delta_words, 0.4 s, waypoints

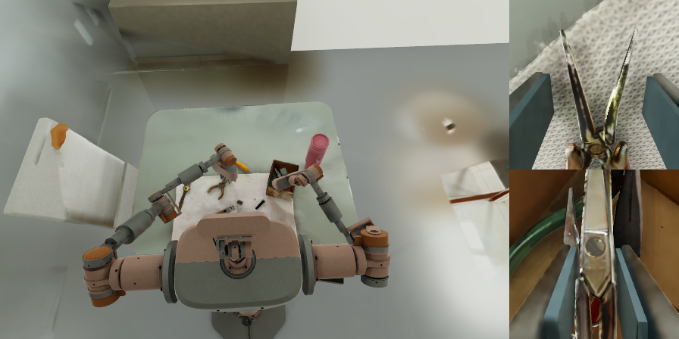R 140 1277 645, -18 87 46, 93 0 37, 17. L -142 1320 672, 0 100 0, 83 0 -56, 44. Camera 1334, 0 88 48, 100 0 0

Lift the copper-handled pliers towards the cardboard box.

R down 3 tipaway 0 open 21 L down 1 tipaway 0 close 44
